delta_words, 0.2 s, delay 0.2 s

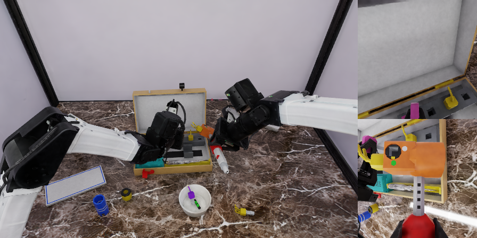R 105 537 513, -49 83 28, 86 52 -2, 30. L -24 574 617, 22 45 86, 97 1 -25, 7. Camera 663, -1 65 76, 100 1 0

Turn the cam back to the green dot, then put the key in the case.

R right 7 up 16 away 4 tipnear 2 cw 9 tipleft 1 close 12 L left 11 down 4 away 5 tipaway 4 ccw 13 tipright 1 close 6
